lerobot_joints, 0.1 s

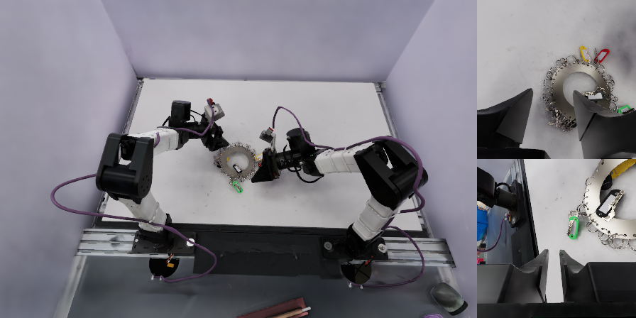R joints 34 100 41 20 -54 16, 210 13 88, -7 93 -36, 69 -21 -70, 19. L joints -9 95 49 6 49 27, 365 131 107, 38 -82 -43, -89 -45 9, 61. Camera -186 41 880, 51 3 -86, 3 -100 -2
{"right_j1.pos": 34.1, "right_j2.pos": 99.5, "right_j3.pos": 41.1, "right_j4.pos": 20.2, "right_j5.pos": -53.9, "right_j6.pos": 15.8, "right_grip.pos": 20, "left_j1.pos": -9.0, "left_j2.pos": 95.5, "left_j3.pos": 48.8, "left_j4.pos": 6.3, "left_j5.pos": 49.4, "left_j6.pos": 26.9, "left_grip.pos": 64}

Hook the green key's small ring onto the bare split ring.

{"done": true}
